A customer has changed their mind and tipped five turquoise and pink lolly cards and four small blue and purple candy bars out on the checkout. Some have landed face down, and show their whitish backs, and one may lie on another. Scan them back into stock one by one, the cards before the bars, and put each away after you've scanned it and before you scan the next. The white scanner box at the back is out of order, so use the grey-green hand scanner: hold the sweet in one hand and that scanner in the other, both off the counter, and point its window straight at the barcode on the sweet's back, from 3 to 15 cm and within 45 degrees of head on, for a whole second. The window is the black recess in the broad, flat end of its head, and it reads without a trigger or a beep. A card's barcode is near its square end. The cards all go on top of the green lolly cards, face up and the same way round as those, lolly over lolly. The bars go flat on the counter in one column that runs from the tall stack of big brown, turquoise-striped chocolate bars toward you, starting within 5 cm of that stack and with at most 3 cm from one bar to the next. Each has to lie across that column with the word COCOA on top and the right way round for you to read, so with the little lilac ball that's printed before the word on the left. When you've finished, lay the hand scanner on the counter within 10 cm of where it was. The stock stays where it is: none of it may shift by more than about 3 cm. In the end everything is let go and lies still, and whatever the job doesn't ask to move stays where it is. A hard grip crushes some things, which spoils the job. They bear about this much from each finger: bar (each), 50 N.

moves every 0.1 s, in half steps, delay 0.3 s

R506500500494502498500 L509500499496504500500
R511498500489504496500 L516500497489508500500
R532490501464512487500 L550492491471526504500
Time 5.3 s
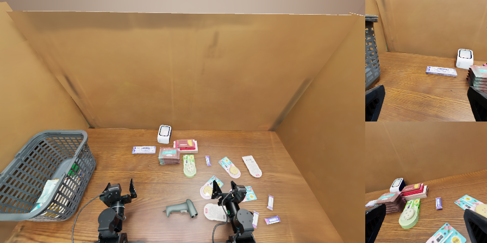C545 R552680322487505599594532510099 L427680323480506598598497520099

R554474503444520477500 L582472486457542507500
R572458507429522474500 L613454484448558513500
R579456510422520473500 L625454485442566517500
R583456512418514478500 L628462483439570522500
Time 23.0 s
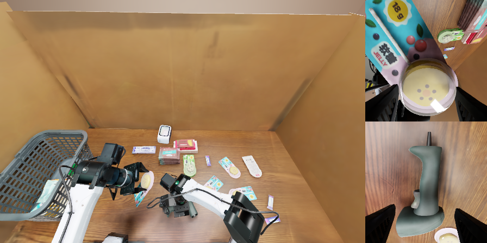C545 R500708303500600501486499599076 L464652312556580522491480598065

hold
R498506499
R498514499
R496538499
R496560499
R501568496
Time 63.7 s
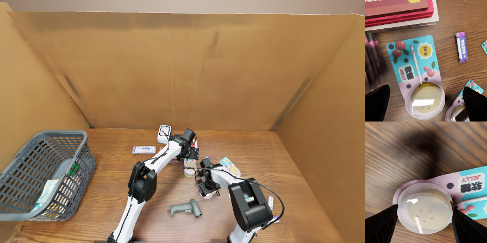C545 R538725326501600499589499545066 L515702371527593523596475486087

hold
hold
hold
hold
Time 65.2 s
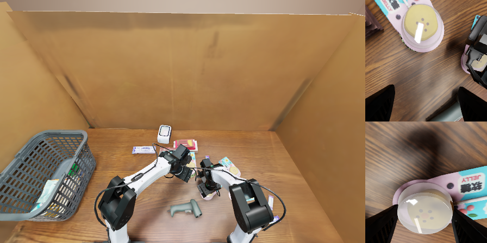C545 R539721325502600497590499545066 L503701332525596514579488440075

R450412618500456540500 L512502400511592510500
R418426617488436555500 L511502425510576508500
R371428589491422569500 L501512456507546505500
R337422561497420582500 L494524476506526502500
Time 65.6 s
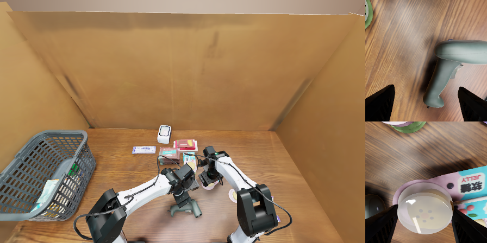C545 R538702337495600498587505548066 L505705309521598504534496406075

R332424517503430578500 L487526489504512501500
R333432491509440574500 L486524493
R375454479506458553500 L488516493
R419470487504474536500 L489512494
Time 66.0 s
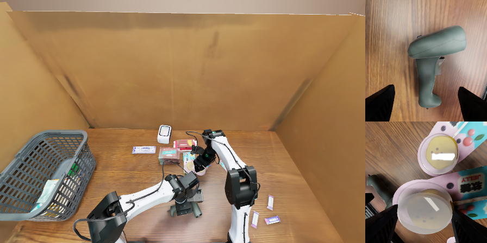C545 R521691348467593483561535571066 L507707304520598502515499401075

R455484496503486520500 L489508494
R470492500503490514500 L489508494
R474492501503492510500 L489508494
R477494500503492510500 L489508494
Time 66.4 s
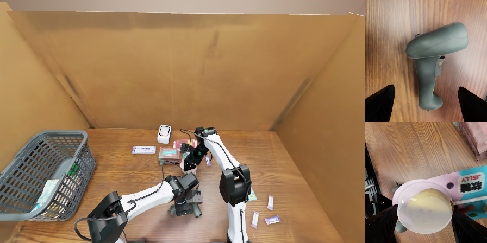C545 R508686345452585479542544579066 L506708304520598502514500401075

R477494500504492508500 L492504497
R477494500504492508500
R480496501502494507500 L500496500
R487498501500496504500 L500494500
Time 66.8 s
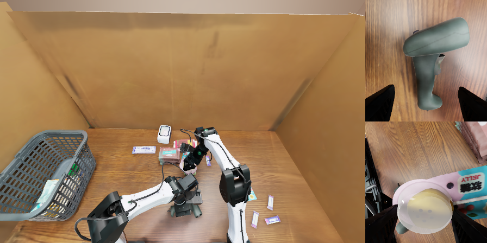C545 R508686345451584478541544580066 L505709303519598502514499401075

R495500502 L500494500
L500496500
hold
hold
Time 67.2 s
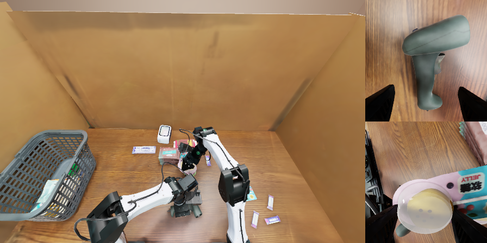C545 R505685346449583478537545581066 L505709303519598502514500401075

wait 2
L502506501
L503514499
L503538497
L502562494
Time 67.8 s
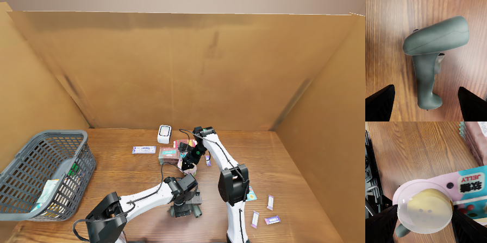C545 R505685346449583478537544582066 L505709303520598503514500401075

L496576494496498505500
L492584493493498508500
L490572492492498510500
L489556494493498508500
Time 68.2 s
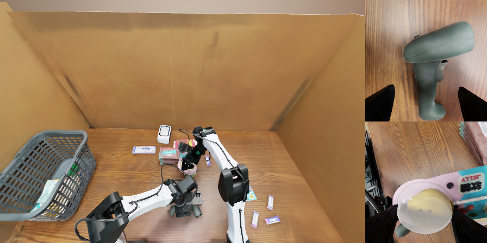C545 R505685346449583478537544582066 L507714304524597506513502401075

L491538495495498507500
L493528495495498507500
L493524495495498507494
L493522495493498506494
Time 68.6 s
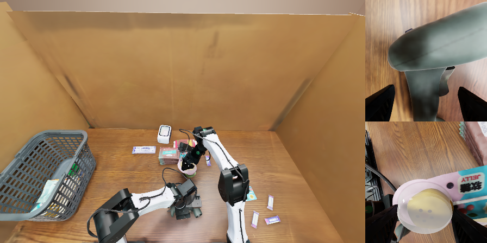C545 R505685346449583478537544582066 L507721303523597505513502401075

L493522495493498506489
L493522495495498507489
L494516498496498505489
L498508499497498503489
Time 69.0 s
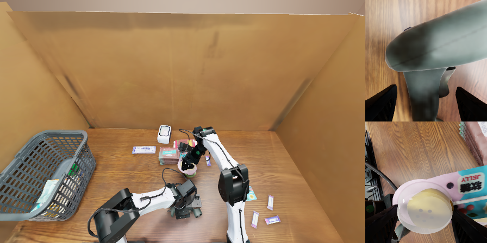C545 R505685346449583478537544582066 L506722303522597504513501401065

L500504500497498501489
L500500500500498500489
L500500500500498500489
L500500500500498500494
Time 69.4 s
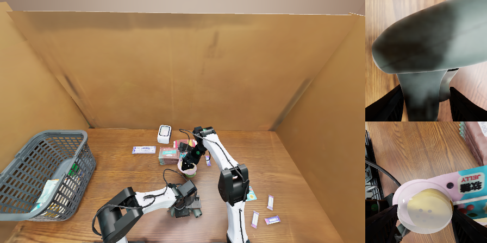C545 R505685346449583478537544582066 L506724303520598503513500401050

L500500500500498500494
L500500500500500500494
L500500500500500500504
hold
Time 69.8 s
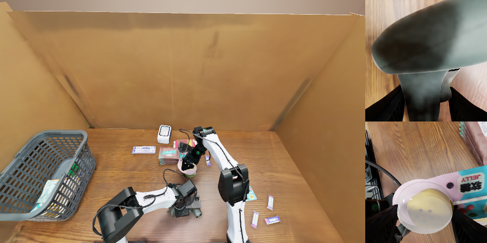C545 R505685346449583478537544582066 L506724303520598503514500401049

hold
L508472507503500497500
L517442513505500491500
L516420514506498489500
L515402518506494485500
L492410527497474480500
L467432531486454475500
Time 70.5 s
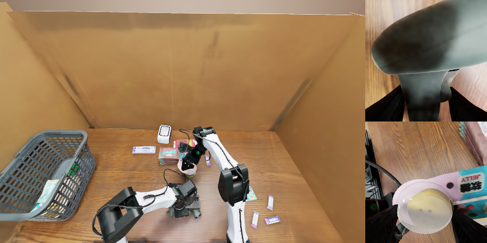C545 R505685346449583478537544582066 L504723302516599500514498401050

L432456533469428476500
L409474522455416479500
L415480528445408475500
L433478541445406471500
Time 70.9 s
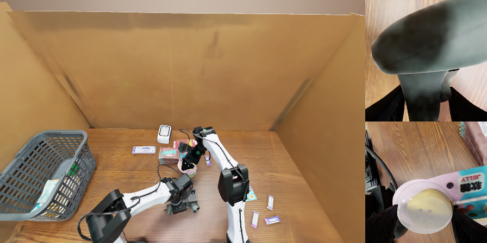C545 R505685346449583478537544582066 L498715307522598499535491407050

L463474565446404467500
L482476583444404467500
L503470606446406463500
L514460624451406460500
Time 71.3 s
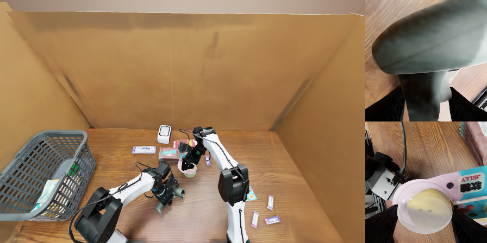C545 R505685346449583478537544582066 L481715314532594486576465445050

L519458603462424465500
L519460575471442470500
L519464541483466477500
L516468525492482482500
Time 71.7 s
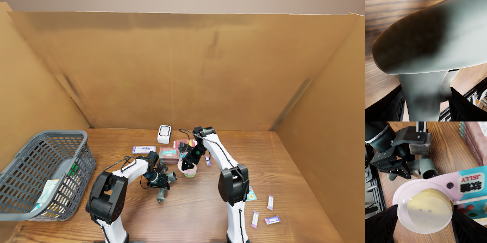C545 R505685346449583478537544582066 L479714332551584484585448498050

L513472518497492484500
L511474517503496486500
L509474516504498489500
L510476514504500489500
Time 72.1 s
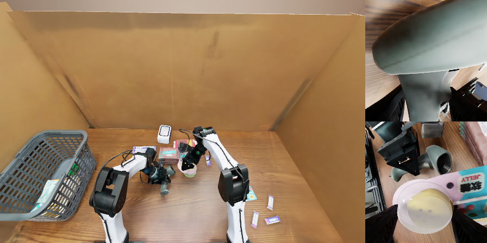C545 R505685346449583478537544582066 L480713335558580484582444514050

L508478514503500491500
L505484508503500492500
L503492503
L502496501
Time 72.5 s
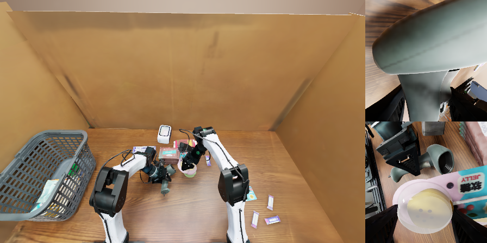C545 R505685346449583478537544582066 L481711337561578486579441515050

hold
hold
hold
hold
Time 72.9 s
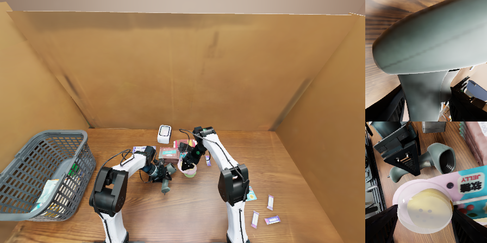C545 R505685346449583478537544582066 L481710337562577486578439515050

R503506503504496495500
R507510509508494490500
R522532527521482467500
R536552546534470449500
R551570559542460432500
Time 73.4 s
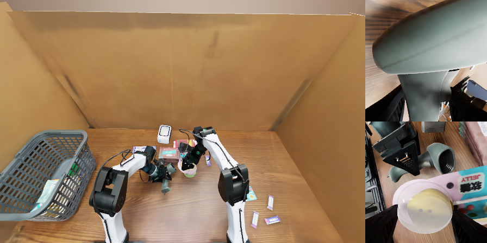C545 R506686346451584478537543582066 L481710337562577486578439515050

R563578566546456423500
R559562558539464435500
R552544543529474451500
R539536527517486470500
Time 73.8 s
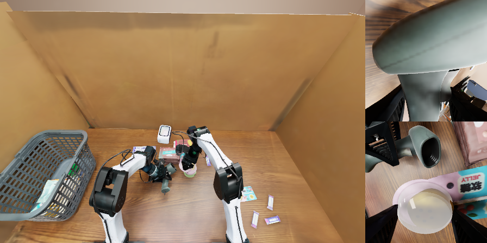C545 R509695353479597488531518593066 L481710337562577486578439515050

R529542513509492482500
R520546497500496487500
R515542493499496491500
R511528493498498493500
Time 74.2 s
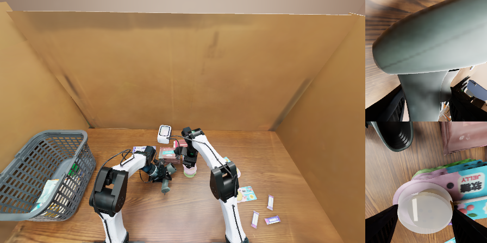C545 R513701359496600500523501597066 L481710337562577486578439515050

R510520491498498495500
R509514493
R509514493
R509512493
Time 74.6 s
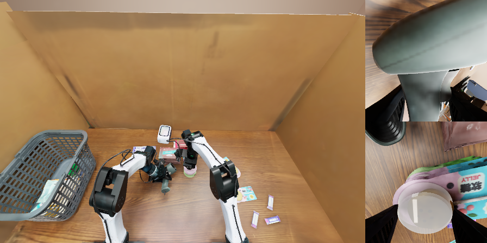C545 R514705359498600500523500597066 L481710337562577486578439515050

R507512492
R507506494
R504500500
hold
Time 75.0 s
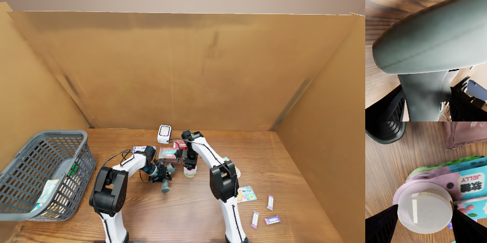C545 R515706358499600499523501597066 L481710337562577486578439515050

hold
hold
R500498500500500500522
R500498500500500500522
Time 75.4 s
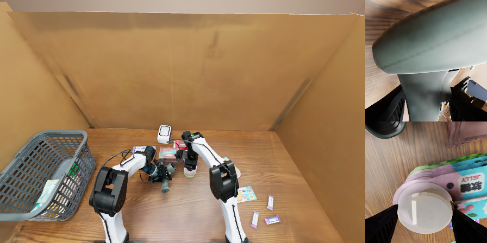C545 R515707358500600499522501598066 L481710337562577486578439515050

R500498500500500500512
hold
hold
hold
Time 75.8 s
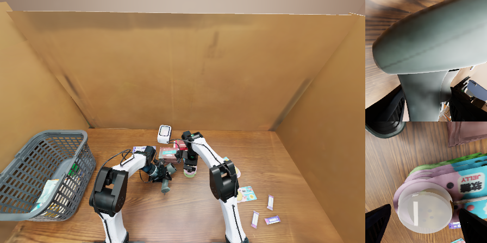C545 R515707358500600499522501598087 L481710337562577486578439515050

R498476506504500501500
R494456511506500502500
R500434513508500503500
R503420516509502503500
R545448512509510503500
R582474515509520503500
R636506506504530501500
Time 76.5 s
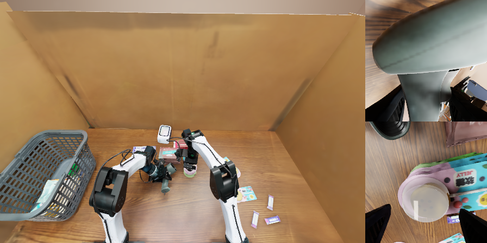C545 R515700358500600499522501598087 L481710337562577486578439515050

R671524499500538500500
R682532493498538499500
R679528489498536499500
R674524490501536498500
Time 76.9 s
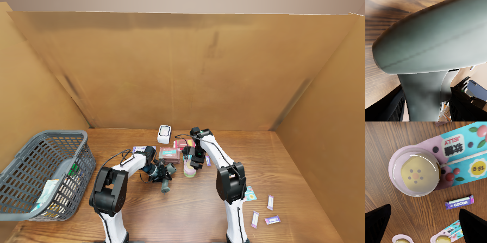C545 R533701359500600501535499594087 L481710337562577486578439515050

R674522490503536499500
R667520492503534499500
R660518493503532499500
R617518496503522499500
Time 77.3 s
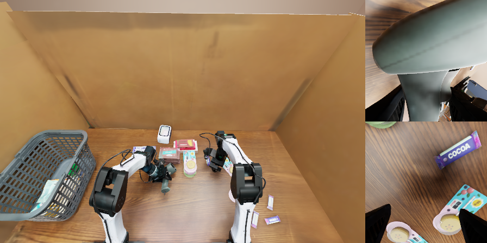C545 R563708358500600499555501583087 L481710337562577486578439515050

R580522498500514500500
R540536502497506501500
R518546504
R512538502
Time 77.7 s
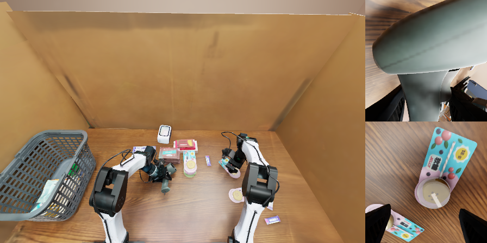C545 R584710357502600501568498574087 L481710337562577486578439515050

R509530493495504502500
R508522490495504502500
R507520492
R507520492
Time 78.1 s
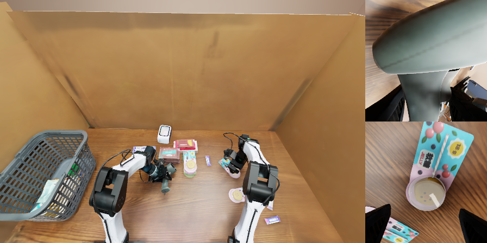C545 R586713358502600502567497574087 L481710337562577486578439515050

R509518493
R507516492
R506510496
R503504499
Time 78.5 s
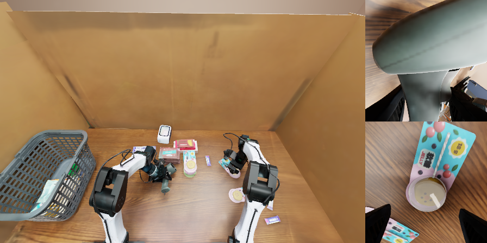C545 R586714358502600501568498574087 L481710337562577486578439515050

hold
hold
hold
R499508502
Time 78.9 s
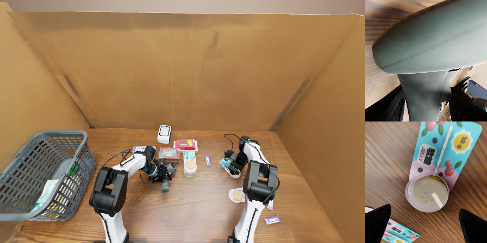C545 R587716357501600500569499573087 L481710337562577486578439515050

R501516503
R502536501
R501552498
R500548496
R498536495
R499516497
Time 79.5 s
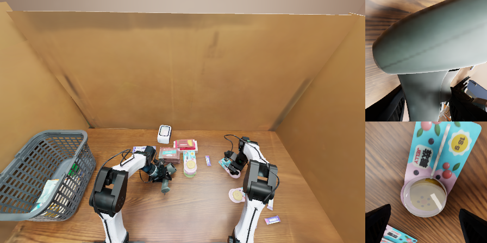C545 R587721359502600501569498573087 L481710337562577486578439515050

R498506499
hold
hold
R498500499500498500495
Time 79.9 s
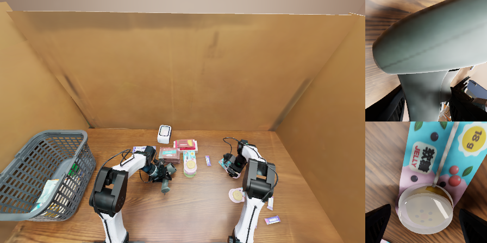C545 R587725358501600500569499573087 L481710337562577486578439515050

R498500499500498500495
R500500500500498500489
R500500500502498501489
R500500500502498501489
R498498499500500500489
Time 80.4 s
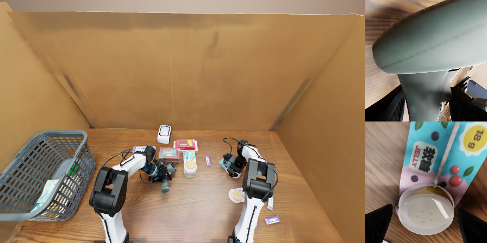C545 R587725358501600500569499573078 L481710337562577486578439515050

R499496502500500500489
R499496502502500501489
R499496502502500501495
R499496502500500500495
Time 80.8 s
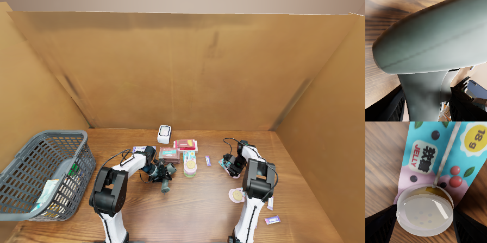C545 R587726358501600500568499573069 L481710337562577486578439515050

R499496502500500500495
R499496502502500501505
R501496503
R499496502
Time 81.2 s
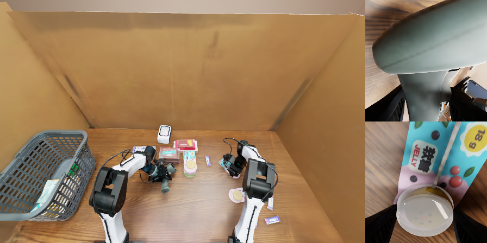C545 R587726358501600500568499573069 L481710337562577486578439514050

R499496502
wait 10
R503470510505500498500 L501502503508502496500
R506442519510500497500 L503506503512504490500
R501416520510500497500 L504508500519506484500
R500400523511500498500 L502514488516508480500
R463410514513498505500 L502514484508508484500
R425426506513494511500 L502508484502506490500
R376442488504492523500 L500506487500504494500
R333456472495488530500 L500506487
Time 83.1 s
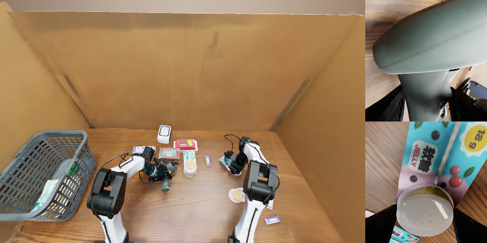C545 R586714358500600502568498573069 L482711339567574493574433506050

R316464462489490536500 L500508489
R317462460486494538500 L500508489
R320452461486496538500 L499506491
R320448463484496537500 L500504496
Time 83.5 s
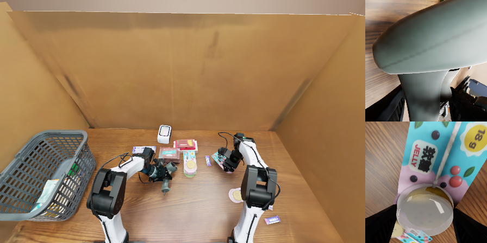C545 R565705355487599502562506579069 L482711338568573493573432504050

R328442468485496535500
R335436479486498531500
R377446493491502524500
R415466498491504518500
